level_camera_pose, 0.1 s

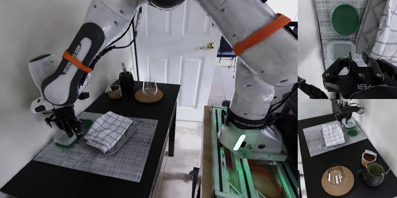R -346 477 480, 3 100 -2, 96 -3 -28, 38. Camera 521, -3 54 84, 100 5 0
R413619370503600498596497472038

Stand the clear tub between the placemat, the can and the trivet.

R411621371500600499596499472000
